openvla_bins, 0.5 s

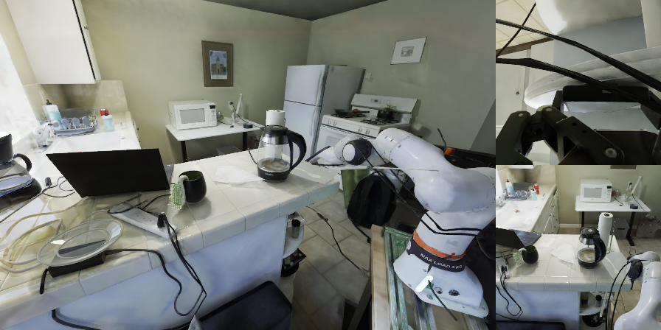R 226 241 1300, -82 56 14, 12 41 -91, 84. Camera 771, 1 -91 -42

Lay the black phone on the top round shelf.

128 128 128 128 128 128 125
